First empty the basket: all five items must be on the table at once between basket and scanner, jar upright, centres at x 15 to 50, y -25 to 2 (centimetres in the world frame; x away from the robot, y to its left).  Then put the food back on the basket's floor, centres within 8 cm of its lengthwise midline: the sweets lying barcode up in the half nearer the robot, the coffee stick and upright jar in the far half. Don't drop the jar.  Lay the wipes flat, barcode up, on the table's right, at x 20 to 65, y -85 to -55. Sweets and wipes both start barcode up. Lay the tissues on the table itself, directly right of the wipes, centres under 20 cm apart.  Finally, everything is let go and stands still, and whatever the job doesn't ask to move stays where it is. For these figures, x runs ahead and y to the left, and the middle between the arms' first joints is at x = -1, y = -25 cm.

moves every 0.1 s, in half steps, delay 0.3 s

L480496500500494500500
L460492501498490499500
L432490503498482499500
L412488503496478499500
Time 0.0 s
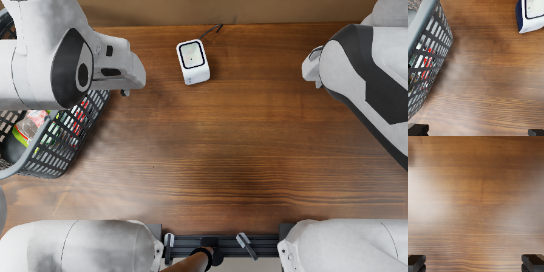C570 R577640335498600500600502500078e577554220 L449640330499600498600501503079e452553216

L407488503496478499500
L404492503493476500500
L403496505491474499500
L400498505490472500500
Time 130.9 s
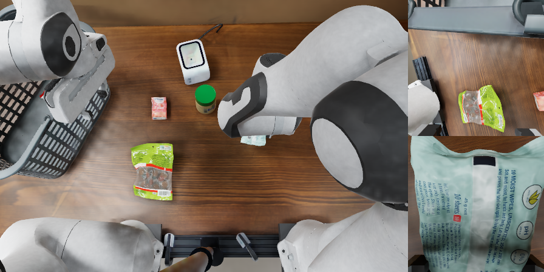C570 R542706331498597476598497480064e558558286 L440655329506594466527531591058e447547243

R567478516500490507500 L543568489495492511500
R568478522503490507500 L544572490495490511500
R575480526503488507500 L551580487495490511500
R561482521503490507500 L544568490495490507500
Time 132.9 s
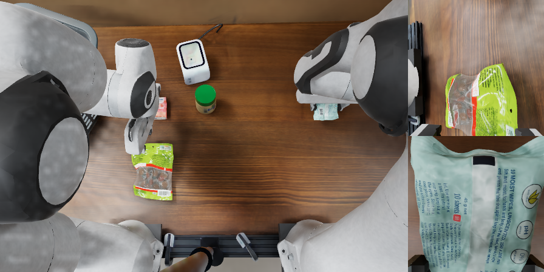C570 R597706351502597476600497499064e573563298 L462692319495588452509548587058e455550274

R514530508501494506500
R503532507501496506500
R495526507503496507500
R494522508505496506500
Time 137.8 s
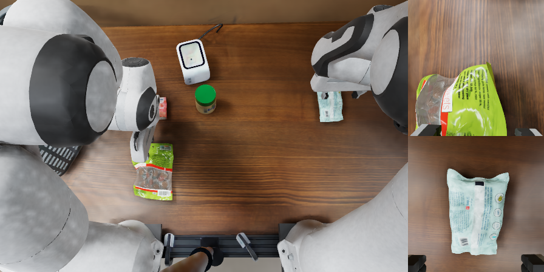C570 R604699357500598478600501503078e577561296 L460709318497588453504547588058e457558291

R498466489 L499528484
R498472489 L500522486
R498478489 L501516488
R498484489 L501512491
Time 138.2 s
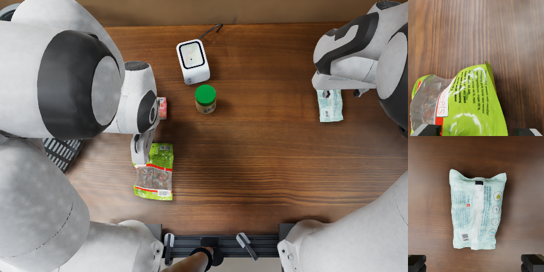C570 R604696357500597478600501503078e577559293 L460712317497588453504547588058e458559293

R498486489 L502510494
R499490492 L502510494
R499492494 L502510494
R500496497 L502508494
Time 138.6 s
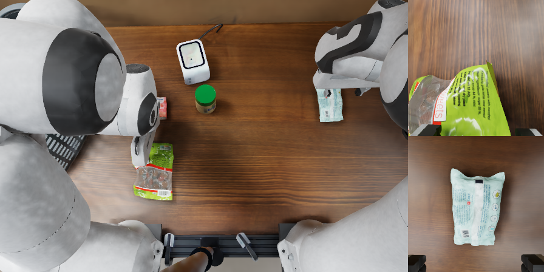C570 R604694357500597477600501504078e578558292 L460713316497588453504547588058e458560294

L501506496500500500491
L501504498500500500491
L503500500500500500483
L502500501500500500483
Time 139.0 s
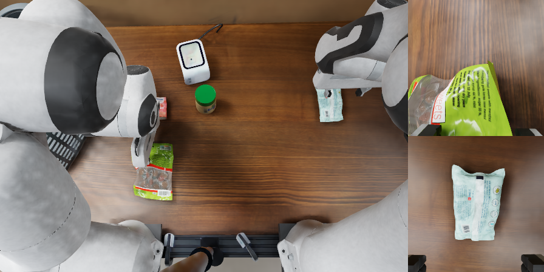C570 R604693356501597476600500504078e578558291 L460714316498588453504547588055e458561295

L502500501500500500483
L502500501500500500484
L502500501500500500491
L502500501500500500486
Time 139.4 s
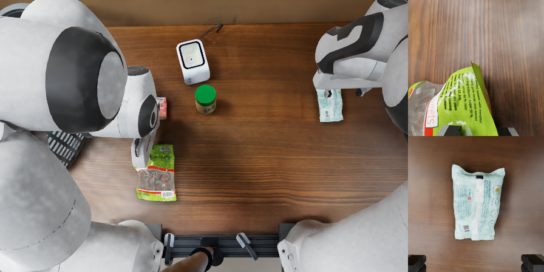C570 R604693356501597476600500504078e578557290 L460714316498588453504547588026e458561295

L502500501500500500486
L500500500500500500491
L500500500500500500491
L500500500500500500491
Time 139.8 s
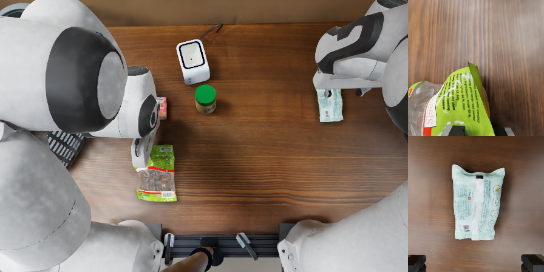C570 R604693356501597476600500504078e578557290 L460714316498588453504547588020e458561295

hold
hold
hold
L500480500
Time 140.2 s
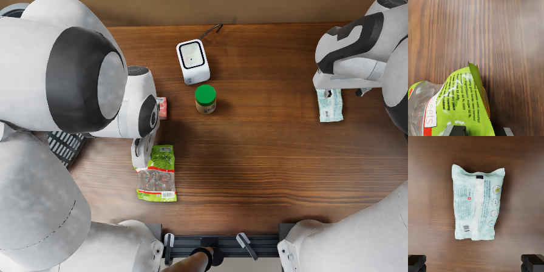C570 R604693356501597476600500504078e578557290 L460714316498588453504547588019e458561295

L500460500
L499436502
L497414500
L490394497499502502490
L481380496
L475384494500504503490
L469382492500506503490
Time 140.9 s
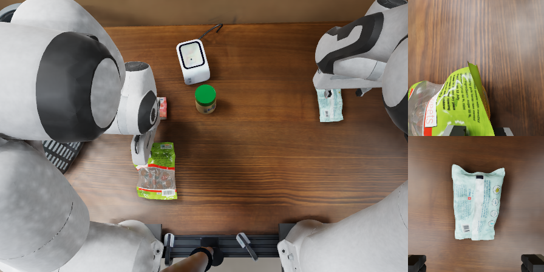C570 R604693356501597476600500504078e578557290 L461711317498588453504547588019e458559292

L465382490499508504490
L463380491499508504490
L465404490499506504490
R486498502503500500491 L463402491499506504490
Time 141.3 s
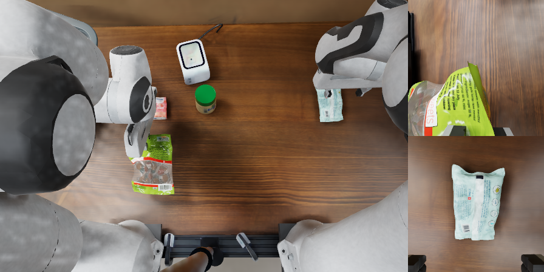C570 R604693356501597476600500504078e578557290 L460698319499588453506547588019e455552279

R472494502503500500491 L457400491499506504490
R457490501 L453392494499506504490
R461490499 L456408496499504504490
R444486497504500501500 L454404499499504504490
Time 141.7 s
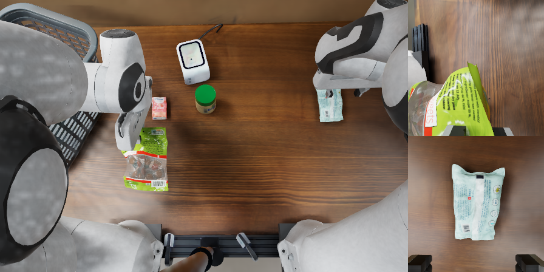C570 R603693356501597476600500504067e577558290 L459683319498589454508546588019e453548264

R429480493506500502500 L451400500498506506490
R411476491509498501500 L447392502498506506490
R425478488508500503500 L451408500498504506490
R423478487509500501500 L448406500498504506490
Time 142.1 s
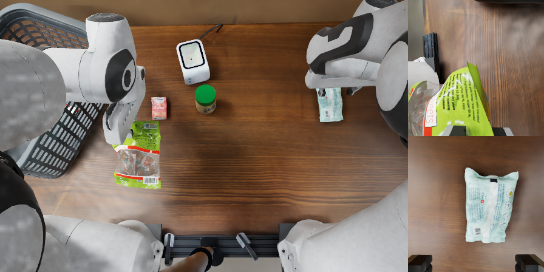C570 R597693357502597476600499504068e576557290 L456672320498589454510546588019e451546254

R420480488509500501500 L444404499498506506490
R410480488509500501500 L440394501497506508490
R428484488509500501500 L446412501497504508490
R425484488509500501500 L443410501497504508490
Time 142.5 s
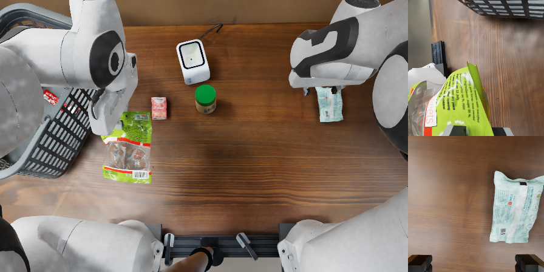C570 R587691357502597477600500505068e574556288 L453662321497589454512546588019e450546247

R422486489508500503500 L437408502497506508490
R412486489509500504500 L430398502497506508490
R428486491508502503500 L438414500497504508490
R424486490508502503500 L433414501497504508490
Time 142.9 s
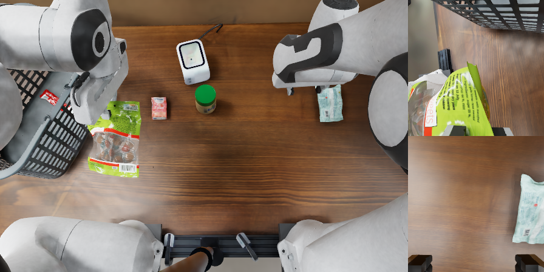C570 R575690357502598479600499506068e571555285 L449651323496589454514546588019e449547242

R418488491508504503500 L427414502497506508490
R408488491508502506500 L418408505497506508490
R425488491507502505500 L427422502497504508490
R424488493507502505500 L419424504497504508490
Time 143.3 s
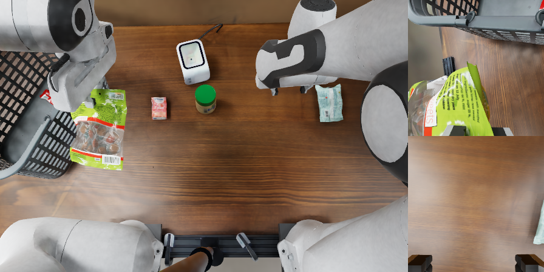C570 R562690356503598481600498508068e569555284 L443639326494589455518545587019e449547239

R419488496507504505500 L412428506496504509490
R410488499508504506500 L401426508494506508490
R426488501507504505500 L415438506494504508490
R423492501507502505500 L407452510493504507490
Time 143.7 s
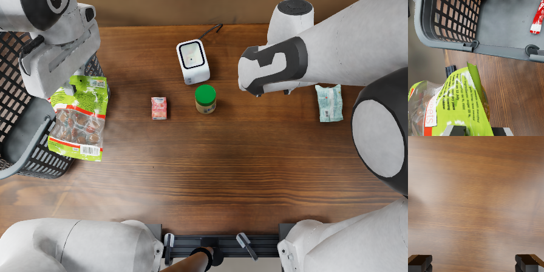C570 R550689355503599483600498508068e566555283 L436631329493590456521544587019e448547239

R419494504505502503500 L401464515491504509490
R409496504505502503500 L387470520490504510490
R423500504505502503500 L404476515490502510490
R420504505505502503500 L402488516491502509490
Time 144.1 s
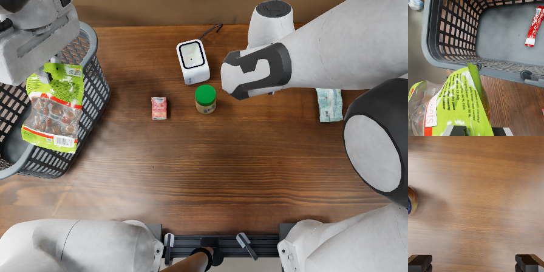C570 R539688355502599485600499509068e563555282 L427624332491590458524543587018e448547240

R418508505505504503500 L398498518491502509490
R407508507505504503500 L388508523494502508490
R424508507505504503500 L404506518494502508490
R421508508 L404516518494502508490
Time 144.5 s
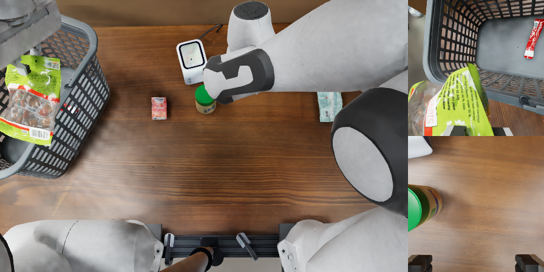C570 R528687354502599487600499509068e561555282 L417623335490590457526544586018e447547244

R415510508505502503500 L405526516496504509490
R407512510505502503500 L398536518496504509490
R423510509 L411526511496502509490
R421514508 L417536507494502508490
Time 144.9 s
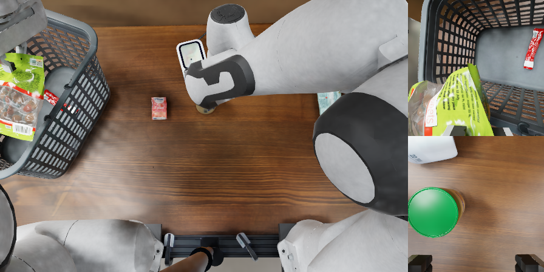C570 R515688354502599489600499509068e556557284 L406627339489590457529544585018e446547252

R417516510505502503500 L419544506496504509490
R407518510505500503500 L417556507496504509490
R424514510505500503500 L428542501496504509490
R421518510506500502500 L434552497494504508490
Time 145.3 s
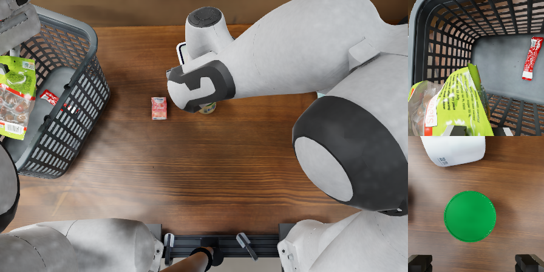C570 R504689354501600491600499509068e551560286 L397634342488590457530544584018e444547259

R417522512506502502500 L437558495494504508490
R409524514509500501500 L437570492496504509490
R425522513506500502500 L445554488496504509490
R425528513506500502500 L450560484494504508490
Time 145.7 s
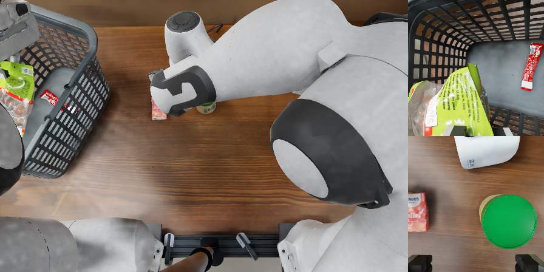C570 R493691354501600492600500510068e547563288 L392643344487590457532544584018e443548265

R421532515506500502500 L453566484497504508490
R412534516506500502500 L453576484497504508490
R428528515506500502500 L457558481497504508490
R436528514 L459562478495504507490
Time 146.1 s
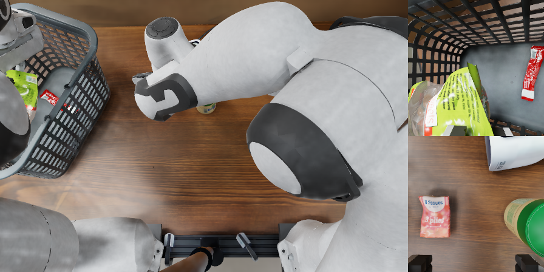C570 R481695354500600494599500510068e540567290 L387655345486589457533545583018e442551273

R445528515 L462566481495504507490
R447528516506500502500 L463576479497504508490
R456522513 L465560480497504508490
R469514512 L468564480495504507490
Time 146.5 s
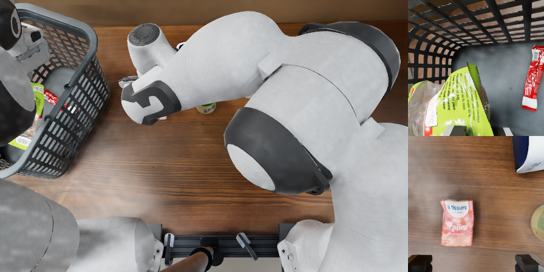C570 R471699354500600495599500511068e535573293 L385666345485589458534545583018e440553280

R480506510 L471568479495504507490
R489500512 L471578479497504508490
R493498510 L472560480497502508490
R494496508 L473560479497502508490
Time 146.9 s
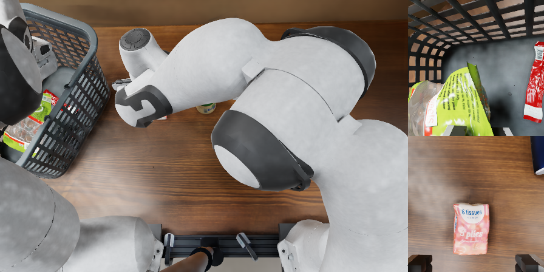C570 R466702355500600496599500511068e531576294 L384678344484589458536545582018e439556286

R495498507 L476556483497502508490
R497500505 L477546484498502506490
L476542485498500506490
L478538487498498506490
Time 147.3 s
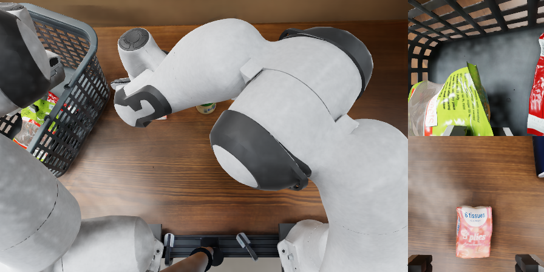C570 R465702356500600497599501511068e531577294 L383689343483589458538545581018e438560293

L479532488498498506490
L480520490498498506490
L480516493498496506490
L482512494500496507490
